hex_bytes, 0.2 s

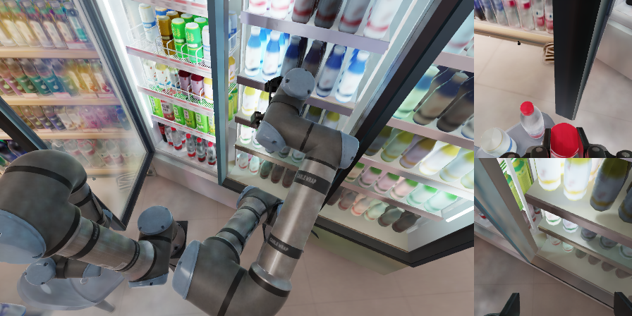R 137 562 604, -5 88 48, 100 3 6, 88. L -626 974 333, -22 76 61, 94 1 34, 28. Camera 1666, 3 78 62, 100 -3 0

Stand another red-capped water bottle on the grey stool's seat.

8008008008008008000005D069B8E88E07F46EDFFD
